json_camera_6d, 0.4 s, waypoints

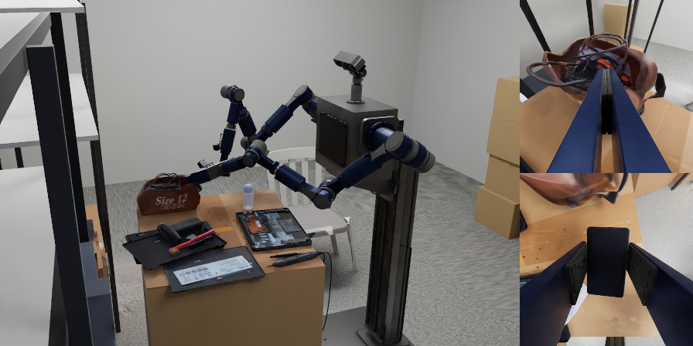R -152 -11 2078, -22 96 16, -1 -17 99, 37. L -257 23 1955, -73 22 65, 59 -28 76, 0. Camera 829, 0 -94 -34
{"right": {"position": [-0.152, -0.011, 2.078], "rotation": [-0.974, -0.220, -0.047, -0.010, -0.167, 0.986], "gripper": 0.037}, "left": {"position": [-0.257, 0.023, 1.955], "rotation": [-0.349, -0.934, -0.075, 0.590, -0.281, 0.757], "gripper": 0.000}}

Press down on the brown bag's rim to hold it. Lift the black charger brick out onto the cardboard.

{"right": {"position": [-0.150, 0.077, 2.102], "rotation": [-0.982, -0.186, -0.044, -0.005, -0.202, 0.979], "gripper": 0.022}, "left": {"position": [-0.209, -0.018, 1.902], "rotation": [-0.341, -0.936, -0.081, 0.587, -0.280, 0.760], "gripper": 0.000}}
